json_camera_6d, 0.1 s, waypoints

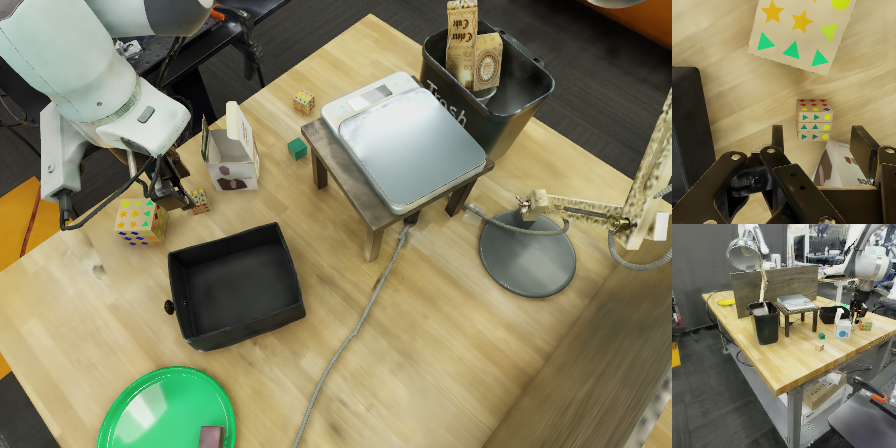R -233 -55 644, 9 42 90, -31 -85 43, 53. Camera 618, 0 -45 -89
{"arm": {"position": [-0.233, -0.055, 0.644], "rotation": [-0.948, 0.315, -0.050, -0.305, -0.850, 0.429], "gripper": 0.053}}

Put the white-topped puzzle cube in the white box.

{"arm": {"position": [-0.232, -0.052, 0.647], "rotation": [-0.947, 0.318, -0.052, -0.309, -0.850, 0.426], "gripper": 0.054}}
